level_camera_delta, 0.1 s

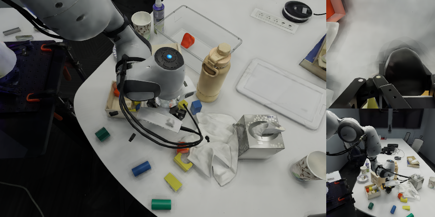R 10 723 327, -1 100 0, -93 -1 38, 52. Camera 745, 0 89 45, 100 0 0

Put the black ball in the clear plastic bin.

R494438506499494497460
